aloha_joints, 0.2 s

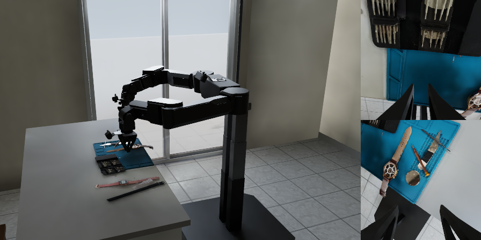R joints -84 60 86 -105 -106 -15 60, 563 -220 122, 23 46 -86, 48 -82 -31, 62. L joints 91 -18 -97 83 114 74 -66, 623 92 72, 2 1 -100, 19 -98 -1, 20. Torso joints 120. Base. Camera 900 1685 805, -30 -89 -34, -95 32 0
[1.584, -0.317, -1.693, 1.443, 1.983, 1.291, -1.147, 0.20, -1.470, 1.044, 1.495, -1.839, -1.846, -0.255, 1.048, 0.62, 0.120, 0.000, 0.000, 0.000]

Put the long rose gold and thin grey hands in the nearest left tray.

[1.541, -0.241, -1.646, 1.364, 1.987, 1.363, -1.123, 0.20, -1.428, 1.105, 1.451, -1.800, -1.842, -0.107, 1.038, 0.62, 0.120, 0.000, 0.000, 0.000]
